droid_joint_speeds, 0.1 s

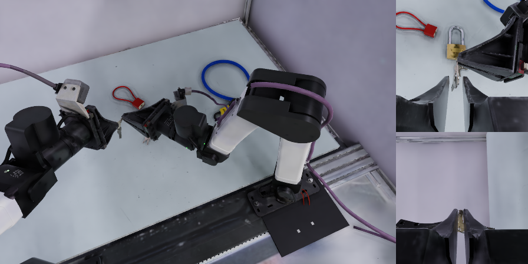R joints 48 102 30 71 13 91, 308 27 159, 82 57 -1, -1 -1 -100, 6. L joints -35 65 40 3 7 -7, 283 74 188, 68 -64 -36, -63 -76 17, 16. Camera -111 -10 700, 48 -18 -86, -37 -93 -1

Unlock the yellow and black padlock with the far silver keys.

[0.00, 0.00, 0.00, 0.00, 0.00, 0.00, 1.00, -0.02, 0.10, -0.04, 0.17, -0.03, -0.01, 0.82]
